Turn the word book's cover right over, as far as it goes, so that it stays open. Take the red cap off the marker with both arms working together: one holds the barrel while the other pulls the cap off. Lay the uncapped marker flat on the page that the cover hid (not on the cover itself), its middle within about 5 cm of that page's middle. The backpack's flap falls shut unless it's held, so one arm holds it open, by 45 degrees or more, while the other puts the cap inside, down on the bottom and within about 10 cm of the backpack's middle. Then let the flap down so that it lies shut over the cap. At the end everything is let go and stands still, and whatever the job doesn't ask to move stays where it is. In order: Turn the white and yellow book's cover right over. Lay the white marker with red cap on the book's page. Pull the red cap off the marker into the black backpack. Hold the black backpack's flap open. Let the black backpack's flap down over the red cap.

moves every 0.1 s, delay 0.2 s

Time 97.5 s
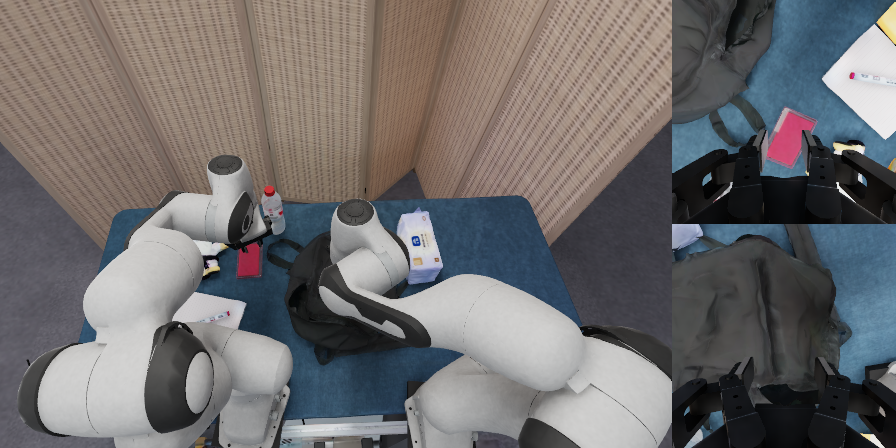C557 R510733352499600501473501404055e579626263 L445735380499600501413500451031e436627270

R504493512499496498500
R503495510498497498500
R502496508498497498500
R502497507498497498500
R502497507499497498500
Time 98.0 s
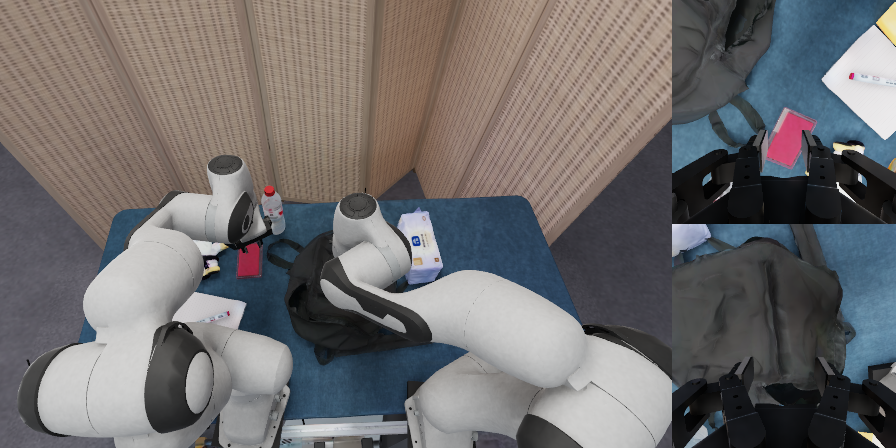C557 R510731354499600501474501404055e579626264 L445735380499600501413500451031e436627270

R502497506499497498500
R502497506
R501498504
R500499502
hold
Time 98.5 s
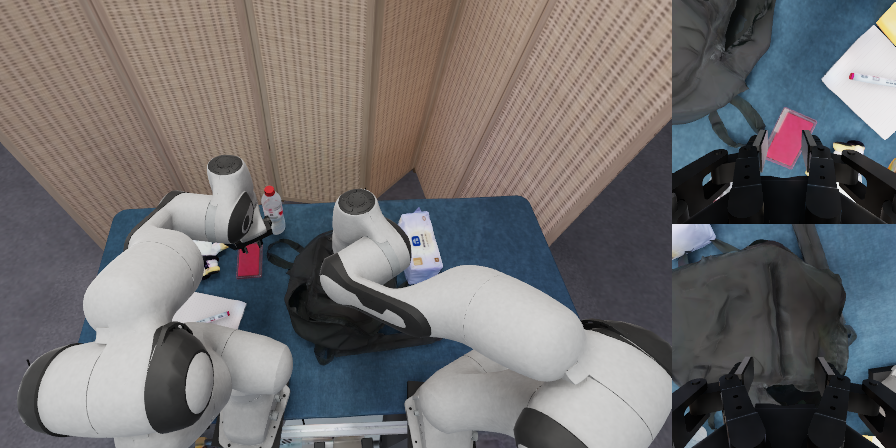C557 R511730355500600500476500403055e579625265 L445735380499600501413500451031e436627270

hold
hold
hold
hold
hold
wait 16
